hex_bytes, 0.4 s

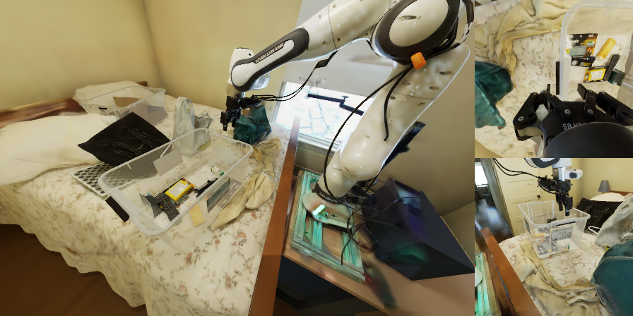R -21 354 696, -13 99 -1, -58 -9 -81, 71. Camera 679, 4 63 78, 100 -7 0

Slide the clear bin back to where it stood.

8037FC7FE80080080032C
